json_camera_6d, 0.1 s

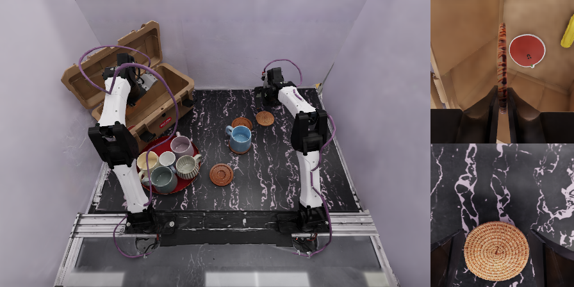R 262 -204 1041, -6 -7 100, 99 -12 5, 74. L -377 -179 881, -21 9 97, 75 65 10, 7. Camera 852, -3 -51 -86
{"right": {"position": [0.262, -0.204, 1.041], "rotation": [-0.119, -0.990, -0.082, 0.991, -0.123, 0.055], "gripper": 0.074}, "left": {"position": [-0.377, -0.179, 0.881], "rotation": [0.627, -0.753, 0.201, 0.752, 0.652, 0.100], "gripper": 0.007}}

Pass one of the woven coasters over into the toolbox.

{"right": {"position": [0.263, -0.206, 1.039], "rotation": [-0.117, -0.989, -0.092, 0.991, -0.122, 0.051], "gripper": 0.074}, "left": {"position": [-0.387, -0.158, 0.935], "rotation": [0.626, -0.735, 0.261, 0.729, 0.670, 0.140], "gripper": 0.000}}
